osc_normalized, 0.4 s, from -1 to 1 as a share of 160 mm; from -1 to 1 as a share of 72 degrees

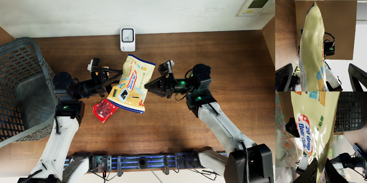R 268 -22 308, 0 100 -2, -3 -2 -100, 8. L 290 76 344, 27 -96 -1, 2 0 100, 81. Camera 34 17 895, 35 0 -94, -3 -100 -1

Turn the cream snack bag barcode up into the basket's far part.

[-0.001, -0.002, 0.001, 0.000, 0.002, -0.001, 1.00, -0.019, -0.170, -0.004, -0.001, 0.003, -0.128, -0.68]
